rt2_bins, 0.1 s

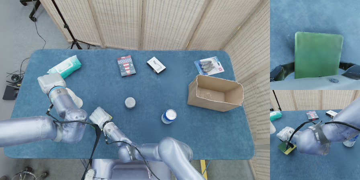R 360 167 28, -13 9 -99, 56 83 0, 57, tips -11 95 115, -24 144 132, -26 82 77, -42 82 68, -57 81 56. L 450 301 255, 0 0 -100, 85 53 0, 36, tips 7 96 114, 24 128 139, 34 78 102, 40 80 69, 56 80 59. Camera 226 -22 854, 37 0 -93, 2 -100 1

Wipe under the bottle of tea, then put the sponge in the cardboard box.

0 123 129 128 128 128 127 224 128 128 128 128 128 128 128 128 128 128 128 128 128 128 128 128 128 128 128 128 128 255 128 128 128 128 128 128 128 128 128 128 128 128 128 128 128
